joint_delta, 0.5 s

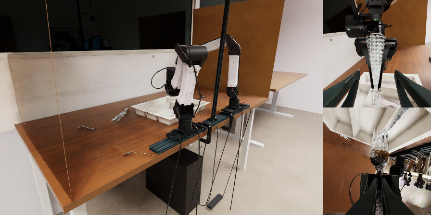R joints 23 92 72 -57 -53 88, 248 2 204, -19 79 -58, -89 -39 -24, 9. L joints -25 72 12 66 43 11, 233 15 227, 38 -92 7, -89 -39 -24, 61. Camera -530 913 428, 69 -66 -31, -69 -72 0

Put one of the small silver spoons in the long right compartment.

R500500500500500500491 L500503500502493505497
